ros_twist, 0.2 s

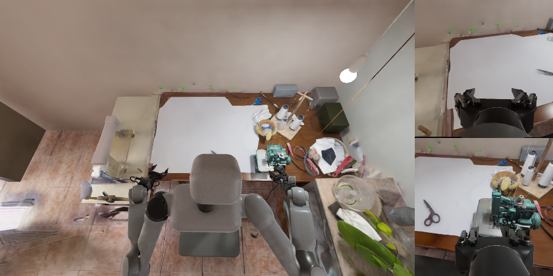R 270 -438 226, 69 11 -72, 16 -99 0, 52. L 298 326 201, 79 -24 -57, -27 -96 2, 89. Camera -121 -28 1427, 47 3 -88, 2 -100 -2

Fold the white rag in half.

right_twist: {linear: {x: -0.061, y: -0.212, z: 0.057}, angular: {x: -0.06, y: 0.31, z: -0.31}}
right_gripper: {position: 0.040}
left_twist: {linear: {x: 0.000, y: 0.000, z: 0.000}, angular: {x: 0.00, y: 0.00, z: 0.00}}
left_gripper: {position: 0.089}
